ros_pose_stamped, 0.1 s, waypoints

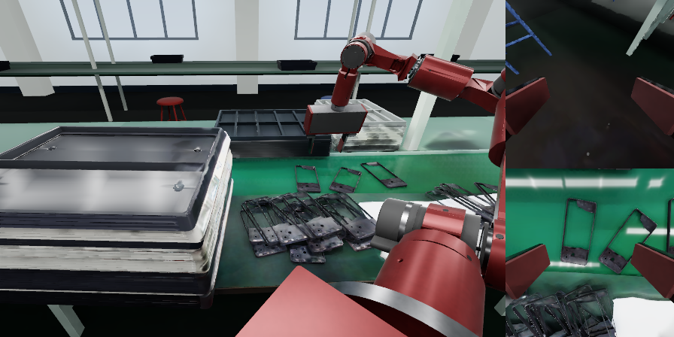R 364 -717 127, 20 -19 -96, -69 -73 0, 92. L 575 406 -357, 75 -2 -66, -2 -100 1, 91. Base. Head -48 30. Camera 67 -39 457, 58 -64 -50, -74 -67 0
right_pose: {position: {x: 0.3639, y: -0.7169, z: 0.1274}, orientation: {x: 0.920, y: -0.366, z: 0.127, w: 0.052}}
right_gripper: {position: 0.0917}
left_pose: {position: {x: 0.5747, y: 0.4062, z: -0.3570}, orientation: {x: 0.910, y: -0.007, z: 0.414, w: 0.006}}
left_gripper: {position: 0.0915}
base: {forward: 0.0000, left: 0.0000, turn_left: 0.000}
head: {pan: -0.837, tilt: 0.523}

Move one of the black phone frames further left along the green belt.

right_pose: {position: {x: 0.3647, y: -0.7171, z: 0.1272}, orientation: {x: 0.920, y: -0.367, z: 0.131, w: 0.050}}
left_pose: {position: {x: 0.5747, y: 0.4061, z: -0.3578}, orientation: {x: 0.910, y: -0.006, z: 0.413, w: 0.007}}
left_gripper: {position: 0.0914}
base: {forward: 0.0006, left: 0.0001, turn_left: 0.004}
head: {pan: -0.834, tilt: 0.521}
